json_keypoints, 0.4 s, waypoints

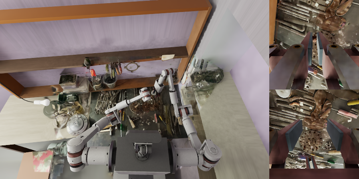R 568 -136 220, -2 12 -99, -93 -37 -3, 43. L 537 -23 206, 31 -1 -95, -86 -42 -28, 7. Camera -122 29 1351, 55 2 -83, 2 -100 -1
{"right": {"points": [569.6, -151.4, 339.1, 597.1, -124.8, 221.0, 538.3, -148.0, 219.0]}, "left": {"points": [499.1, -22.6, 320.2, 524.8, -29.1, 202.4, 548.4, -17.7, 210.1]}}

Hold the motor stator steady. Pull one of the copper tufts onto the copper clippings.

{"right": {"points": [567.7, -148.8, 335.3, 594.5, -121.3, 217.2, 535.2, -144.9, 215.5]}, "left": {"points": [511.5, -52.0, 183.3, 539.6, -56.3, 66.3, 556.8, -47.7, 71.8]}}
